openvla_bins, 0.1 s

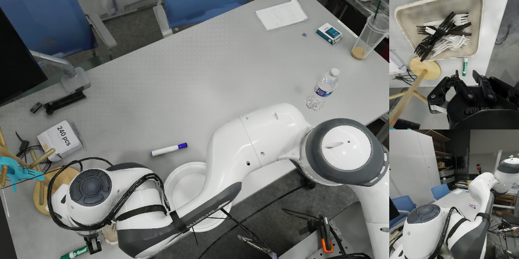R -288 280 781, -30 52 80, 39 83 -39, 48. Camera 934, 0 -47 -89

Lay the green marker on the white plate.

125 132 129 128 127 128 138
